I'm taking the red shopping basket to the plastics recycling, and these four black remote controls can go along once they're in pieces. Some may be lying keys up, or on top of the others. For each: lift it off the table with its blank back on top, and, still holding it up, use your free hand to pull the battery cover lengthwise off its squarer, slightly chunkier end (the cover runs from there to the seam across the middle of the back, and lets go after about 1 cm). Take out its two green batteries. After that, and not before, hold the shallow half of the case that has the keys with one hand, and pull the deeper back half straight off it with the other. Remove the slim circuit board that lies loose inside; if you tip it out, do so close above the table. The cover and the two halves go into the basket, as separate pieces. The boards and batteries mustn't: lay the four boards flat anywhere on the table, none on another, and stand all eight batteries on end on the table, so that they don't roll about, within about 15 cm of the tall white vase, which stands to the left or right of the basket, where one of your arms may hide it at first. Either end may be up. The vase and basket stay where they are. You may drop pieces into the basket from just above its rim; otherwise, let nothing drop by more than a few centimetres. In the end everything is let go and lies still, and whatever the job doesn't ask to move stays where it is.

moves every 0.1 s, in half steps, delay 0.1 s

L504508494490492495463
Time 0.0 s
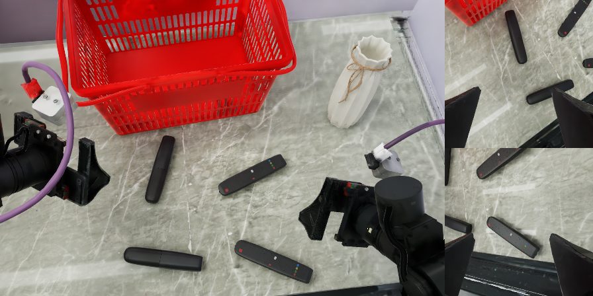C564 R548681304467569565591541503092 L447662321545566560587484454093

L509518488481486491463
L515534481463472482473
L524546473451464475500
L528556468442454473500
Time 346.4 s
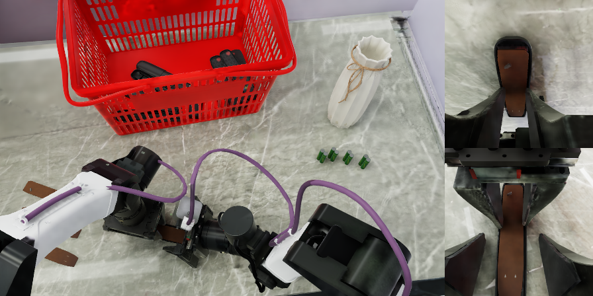C564 R473718306407526524525499597065 L468720308500600500525500597028

L492466504
L486456507
L467450516
R502504500 L450446525506502496500
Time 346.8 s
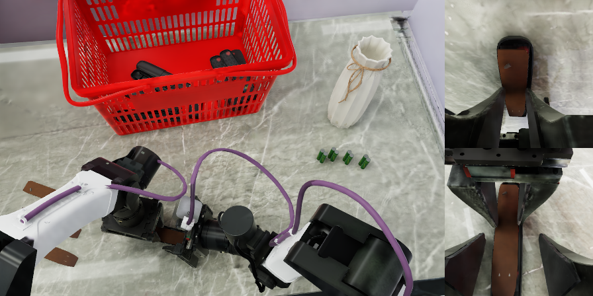C564 R473718307406526524525499597065 L467719306499600497525503597028

L436448528508502496500
L434450530510504495500
L444454527510508495500
L452460525508508496500
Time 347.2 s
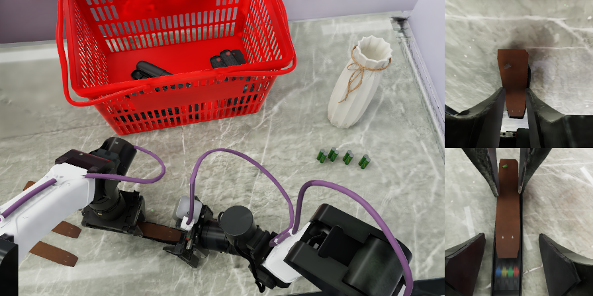C564 R474718306407527524525500597065 L457717309499600496522504598028

L465464520508510496500
L473464520510508497500
L485464519510508497500
L493466518510506497500
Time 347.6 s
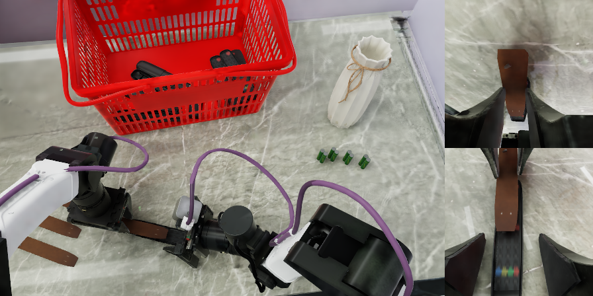C564 R474718306407527524525500597065 L451716310499600495523505597028

L499466518512506497500
L501466518512504497500
L501466518512502497500
L501466518512502497500
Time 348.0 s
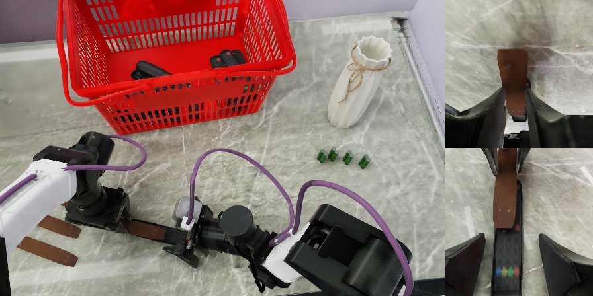C564 R474718306407527524525500597065 L451716310499600495524505597028

L499468518510502497500
L499478512508502496500
L500490504
L500502498
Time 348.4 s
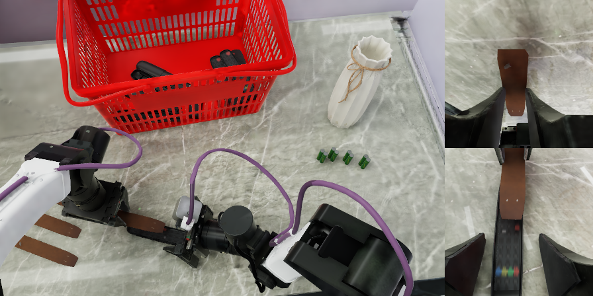C564 R474718306407527524525500597065 L451712313500600500525499597028

L502504496
L502504496
L500504496
L500504498
L500504498
L500504498
L500504498
L500504498
L500504498
L500504498
L500504498
L500504498
L500504498
L500504498
L500504498
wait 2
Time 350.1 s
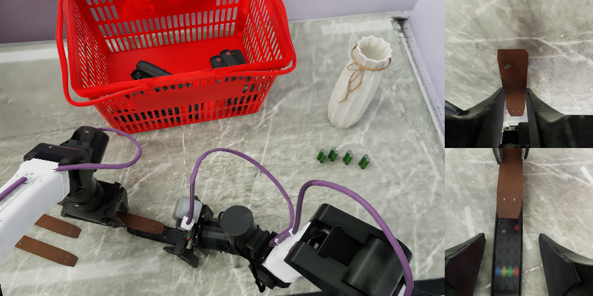C564 R474718306407527524525500597065 L450712312501600500526500597028

hold
hold
R498500500500500500460 L490506471500504502500
R498500500500500500460 L479512441500510502500
R500500500500500500460 L469512412500516502500
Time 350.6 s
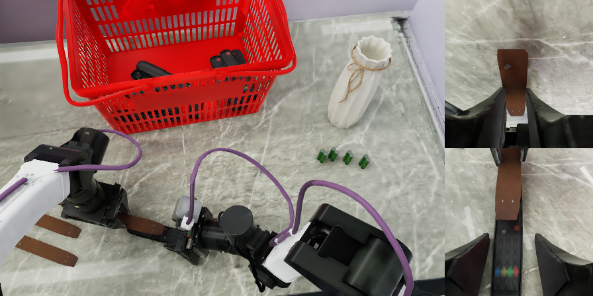C564 R473718307407527524525500597045 L450714310500600498526501596028

R500502498500500500466 L467502412506520500500
R500502498500500500466 L477498451510516499500
R500502498500500500466 L489504481508512500500
R508478494 L498514504506508500500
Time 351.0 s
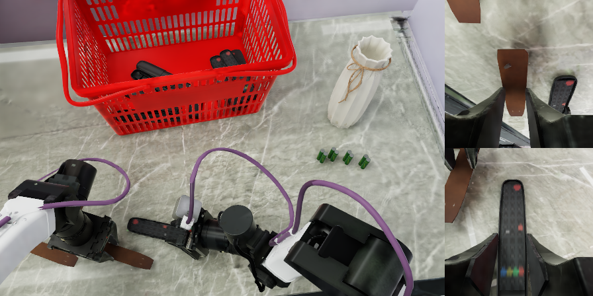C564 R473718307407527524525499597034 L445715296500600497532502595028

R516454493 L499522510504506500500
R532414494500502500490 L500526504
R549392493498506498490 L500526504
R566396500494510494490 L500518506
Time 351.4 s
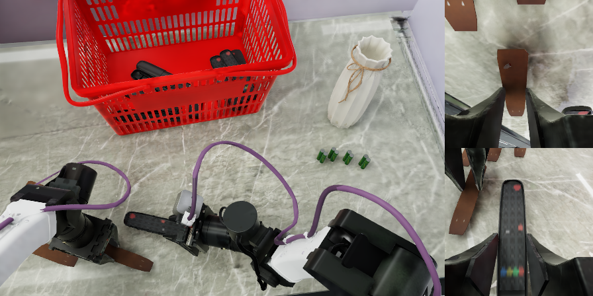C564 R474706307406522526526498597034 L445718296500600498534502594028

R576412502491514489490 L500514506
R584436509487520485490 L500508506
R585454513483522481490 L500504504
R583458521481526481490 L498502504
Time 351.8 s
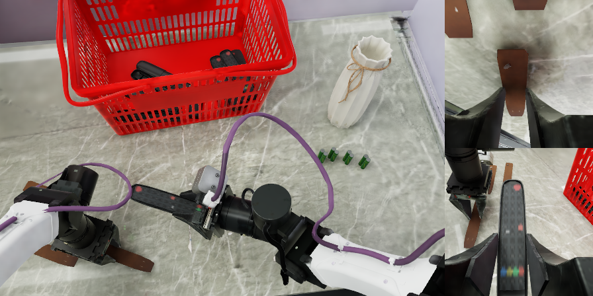C564 R483681310407516533533494594034 L445720297500600499534501594028

R578452533481528483490
R569438548483530487490
R565428560485530489490
R558434572485532489490
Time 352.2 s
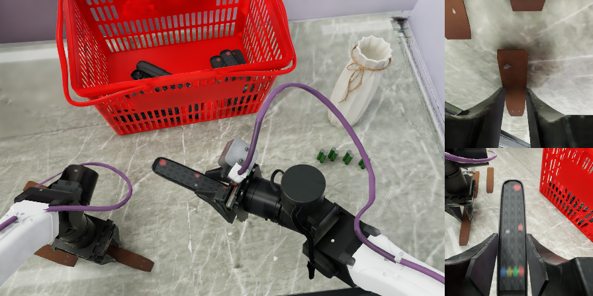C564 R494665316413518545545496589034 L445721297500600499535501594028

R553440579485534489490
R542456595484534491490
R532466606484534491490
R517488627483536491490
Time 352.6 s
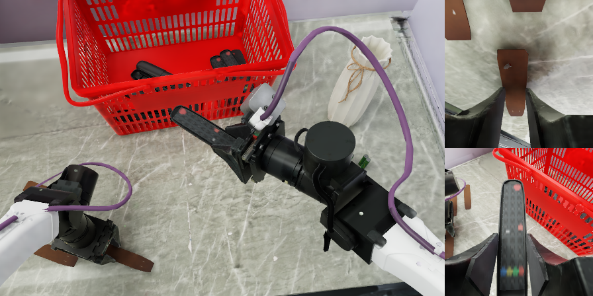C564 R502647329421517559559496580034 L445721297500600499535501594028

R508508637481536491490
R498522642482534493490
R495524644484534493490
R487528648486532495490
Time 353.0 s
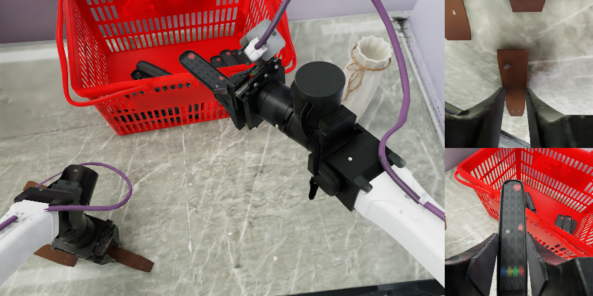C564 R503641349432519571572497570034 L445721297500600499535501594028

R483530647488532495490
R477540647488530497490
R475550647488528495490
R468566636488522495490
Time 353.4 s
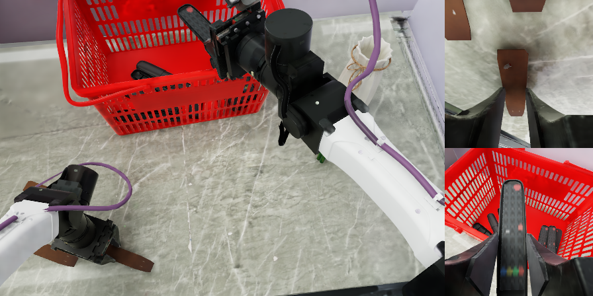C564 R499639371442519579581498559034 L445721297500600499535501594028

R462578628488518495490
R462588606486512495490
R463588590488508495490
R472582564488506493490
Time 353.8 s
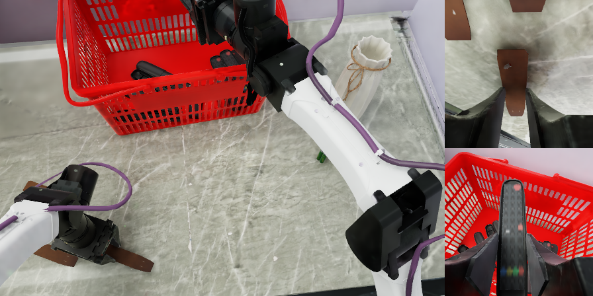C564 R492643390448519583585499553034 L445721297500600499535501594028

R479574549488504493490
R488562529488504493490
R493552518490502495490
R497552510488502495490
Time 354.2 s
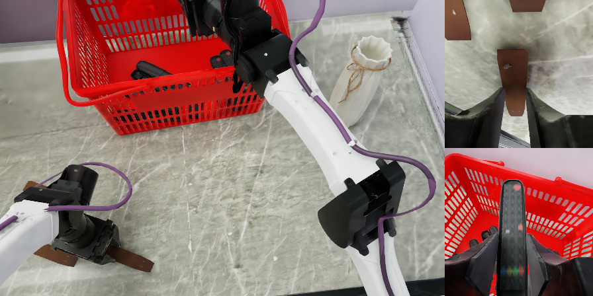C564 R489646397449519584585499552034 L445721297500600499535501594028

R498550508490502495490
R498548508490502495490
R497548510492502496490
R497548510492502496490
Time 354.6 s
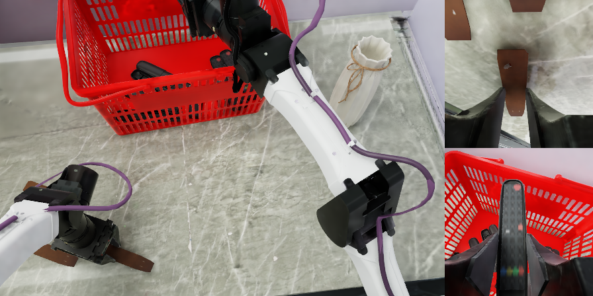C564 R489647397450521584586499552034 L445721297500600499535501594028

R498538508492500498490
R500520504
hold
R500484498
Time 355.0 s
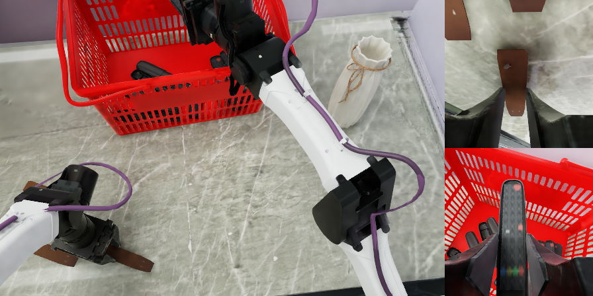C564 R489655398451526583586499551034 L445721297500600499535501594028

R500478498
R500482498
R500482498
R500482498
R500484498
R500484498
R500484498
R500484498
R500484500
R500484500
R500486500
